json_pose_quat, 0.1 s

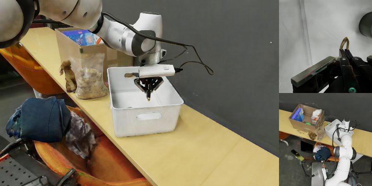R 766 -156 122, 6 -2 -100, -65 76 -5, 5. Camera 172 -446 549, 73 42 -54, 52 -85 5
{"arm": {"position": [0.766, -0.156, 0.122], "rotation": [0.023, -0.345, 0.938, -0.019], "gripper": 0.005}}

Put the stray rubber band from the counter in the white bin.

{"arm": {"position": [0.778, -0.157, 0.082], "rotation": [0.037, -0.361, 0.931, -0.025], "gripper": 0.000}}
